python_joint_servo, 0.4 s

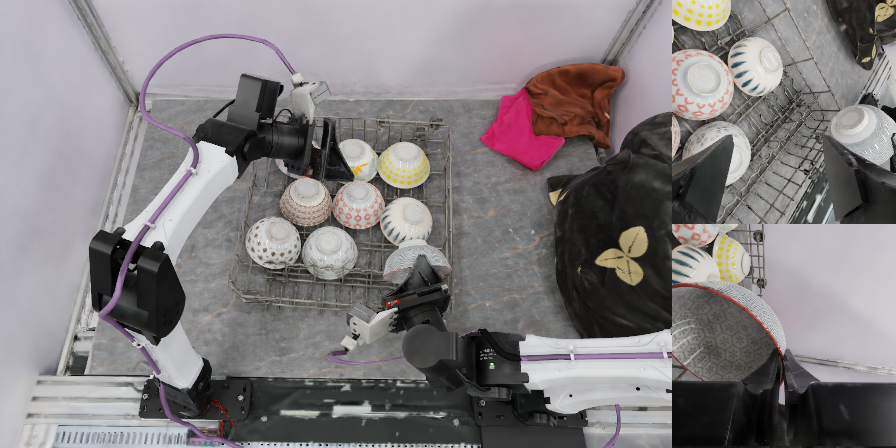R joints 84 59 31 3 65 -66, 187 -91 234, 93 31 -18, 18 3 98, 4. L joints -20 100 90 -36 42 -9, 364 50 246, 26 -81 -52, -58 -56 59, 73. Camera -143 26 978, 48 2 -88, 2 -100 -2
right.servo_j([1.472, 1.032, 0.545, 0.057, 1.134, -1.149])
right.gripper.move(0.004)
left.servo_j([-0.354, 1.738, 1.568, -0.622, 0.733, -0.162])
left.gripper.move(0.073)

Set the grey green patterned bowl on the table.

right.servo_j([1.236, 0.916, 0.372, 0.598, 0.607, -1.736])
right.gripper.move(0.000)
left.servo_j([-0.358, 1.804, 1.646, -0.533, 1.046, -0.473])
left.gripper.move(0.074)
